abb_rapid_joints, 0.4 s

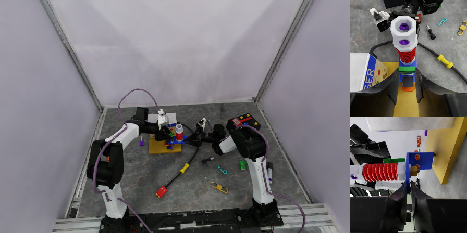R joints 17 134 60 69 -60 87, 390 -11 89, 21 98 -2, -2 -1 -100, 6. L joints -12 108 78 -26 64 54, 391 78 151, 5 -94 -35, -100 -5 -2, 31. Camera -123 67 893, 65 -2 -76, -5 -100 -2
T_ROB_R: MoveAbsJ [17.3,134.3,60.2,69.2,-60.2,86.6], vmax, fine, tool0;
T_ROB_R: g_MoveTo 6.0;
T_ROB_L: MoveAbsJ [-12.1,108.2,77.7,-25.6,64.2,54.3], vmax, fine, tool0;
T_ROB_L: g_MoveTo 31.3;

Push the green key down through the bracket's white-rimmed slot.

T_ROB_R: MoveAbsJ [19.0,134.1,60.8,67.5,-58.4,85.6], vmax, fine, tool0;
T_ROB_R: g_MoveTo 0.0;
T_ROB_L: MoveAbsJ [-12.1,108.3,77.1,-24.9,64.2,54.4], vmax, fine, tool0;
T_ROB_L: g_MoveTo 0.0;
